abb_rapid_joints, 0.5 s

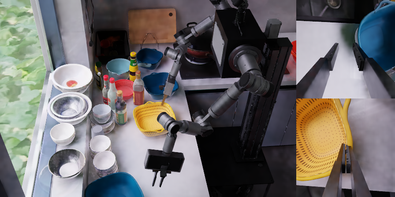R joints 140 -88 -148 -88 34 92 76, 442 -45 88, 31 21 -93, -19 -94 -28, 2. L joints -120 -93 69 -101 21 110 -62, 528 588 175, 23 21 -95, 97 0 24, 26. Torso joints 621. Base. Camera 628 1560 1569, -5 -74 -67, -100 6 0
T_ROB_R: MoveAbsJ [140.3,-88.0,-147.5,-87.8,34.5,92.3,76.0], vmax, fine, tool0;
T_ROB_R: g_MoveTo 2.1;
T_ROB_L: MoveAbsJ [-119.7,-93.2,69.2,-101.3,21.4,109.5,-62.1], vmax, fine, tool0;
T_ROB_L: g_MoveTo 26.4;
Set_torso [621.0];
Set_base [0.0,0.0,0.0];

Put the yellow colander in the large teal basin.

T_ROB_R: MoveAbsJ [144.1,-88.6,-139.2,-91.2,36.9,100.6,73.4], vmax, fine, tool0;
T_ROB_R: g_MoveTo 0.0;
T_ROB_L: g_MoveTo 27.3;
